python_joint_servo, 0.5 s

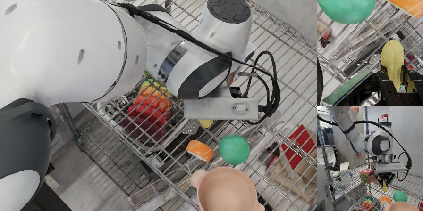R joints -2 55 -1 -85 0 140 -47, 703 -29 25, -1 -1 -100, -70 71 0, 23. Camera 338 -246 837, 32 33 -89, 71 -70 0
arm.servo_j([-0.030, 0.964, -0.011, -1.482, 0.000, 2.440, -0.820])
arm.gripper.move(0.023)

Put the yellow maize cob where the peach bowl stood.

arm.servo_j([-0.014, 1.006, -0.028, -1.435, 0.030, 2.445, -0.834])
arm.gripper.move(0.000)
